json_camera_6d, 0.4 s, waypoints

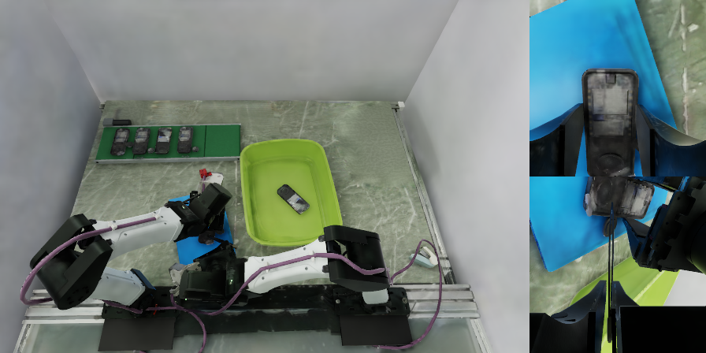R -111 188 889, -34 -28 90, -19 -91 -36, 5. L -164 121 985, 0 -12 99, 99 11 1, 46. Camera 942, 2 -53 -85
{"right": {"position": [-0.111, 0.188, 0.889], "rotation": [-0.921, 0.291, -0.260, -0.188, -0.914, -0.359], "gripper": 0.005}, "left": {"position": [-0.164, 0.121, 0.985], "rotation": [0.112, -0.986, -0.124, 0.994, 0.111, 0.010], "gripper": 0.046}}

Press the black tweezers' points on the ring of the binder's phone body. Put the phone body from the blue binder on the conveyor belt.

{"right": {"position": [-0.112, 0.197, 0.907], "rotation": [-0.915, 0.288, -0.282, -0.182, -0.919, -0.349], "gripper": 0.000}, "left": {"position": [-0.164, 0.121, 0.985], "rotation": [0.111, -0.986, -0.123, 0.994, 0.110, 0.011], "gripper": 0.030}}
